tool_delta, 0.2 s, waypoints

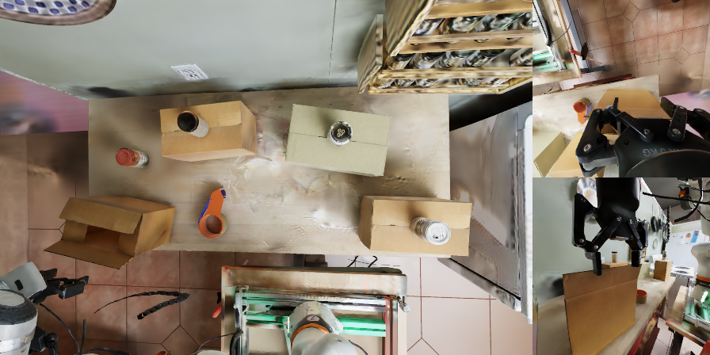R -625 778 -248, 1 100 -3, -99 1 16, 88. Camera 1062, -14 99 1, 99 14 0

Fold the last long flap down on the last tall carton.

R461490525499498503500
